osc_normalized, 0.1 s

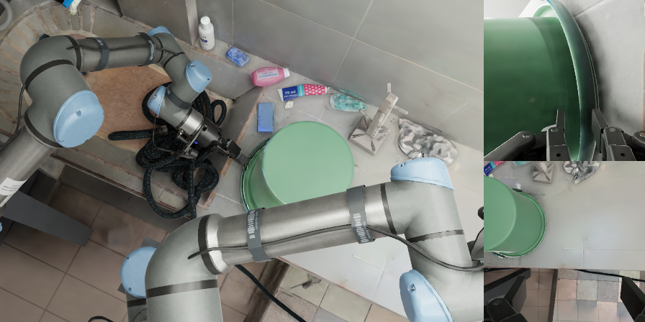R 269 -820 595, 25 6 -97, 0 -100 -6, 87. L 405 -351 46, -9 -89 -45, 5 45 -89, 27. Camera 23 -497 1535, 24 9 -97, 42 -91 2

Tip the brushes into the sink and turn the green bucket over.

[0.000, 0.000, 0.000, 0.000, 0.000, 0.000, -0.99, 0.005, 0.076, 0.095, 0.000, 0.000, 0.000, -0.39]
